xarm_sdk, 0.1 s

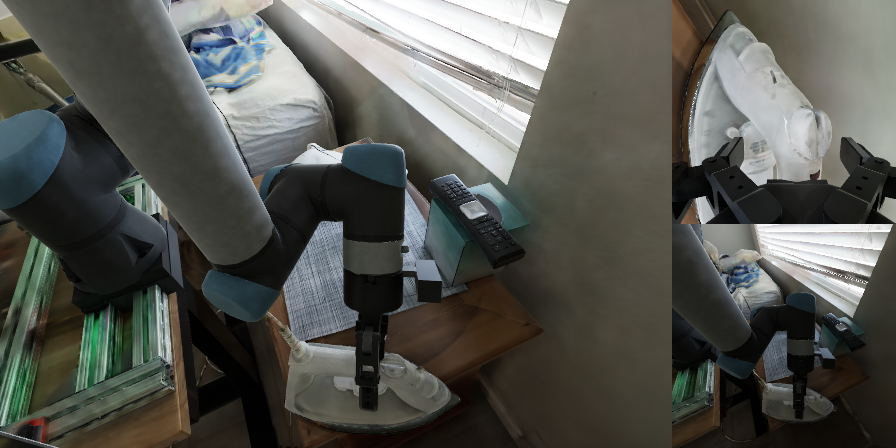R 291 -337 93, -34 -55 -76, -40 -65 65, 85. Camera 248 -468 559, 18 65 -74, 91 -39 -13
arm.set_servo_cartesian([291.3, -336.8, 92.7, 139.7, -0.1, -31.6])
arm.set_gripper_position(847)

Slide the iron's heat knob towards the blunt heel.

arm.set_servo_cartesian([282.3, -332.9, 90.7, 139.7, 0.1, -31.7])
arm.set_gripper_position(848)
